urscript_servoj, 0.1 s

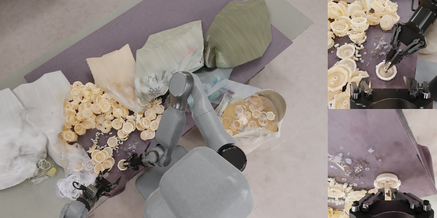R joints -153 -74 79 126 -84 -5 -49, 297 154 32, 38 63 -68, -85 52 0, 10. L joints 80 29 -5 -127 -60 -9 21, 284 205 77, 19 -61 -77, -96 -29 0, 72. Camera 121 6 1201, 23 -19 -95, -64 -77 0
servoj([-2.6665, -1.2942, 1.3851, 2.1917, -1.4645, -0.0861, -0.8512]) # right
rq_move(225) # right
servoj([1.3988, 0.5019, -0.0830, -2.2213, -1.0408, -0.1485, 0.3600]) # left
rq_move(46) # left

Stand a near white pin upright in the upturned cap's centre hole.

servoj([-2.6710, -1.2959, 1.3832, 2.1904, -1.4665, -0.0875, -0.8522]) # right
rq_move(244) # right
rq_move(45) # left
